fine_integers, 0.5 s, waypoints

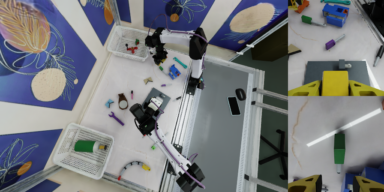R 309 -360 79, -25 16 -95, -53 -85 -1, 28. L 257 -29 185, -23 -84 -49, -97 26 0, 22. Camera 293 115 847, 8 -22 -97, -95 -31 -1
30909,-35967,7883,-29043,8278,4429,2766,25670,-2863,18468,13326,-17300,7737,2200

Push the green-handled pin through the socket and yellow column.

31008,-36304,7489,-29265,8281,4289,2770,25685,-2868,18469,13341,-17289,7734,0
